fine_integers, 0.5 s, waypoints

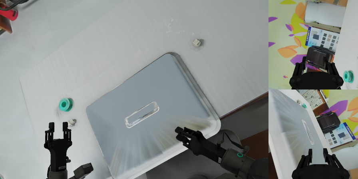R 194 -91 113, 69 72 -13, 44 -27 85, 29. L 320 260 211, 96 -27 12, 6 -21 -97, 46. Camera 98 -245 844, 34 31 -89, -24 -88 -40
19377,-9058,11345,13629,17939,19646,2922,31975,26019,21086,-11410,12365,-16141,4611

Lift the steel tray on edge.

13064,-9441,9345,9384,19221,20024,3000,29205,27277,23586,-6938,13482,-16287,4610
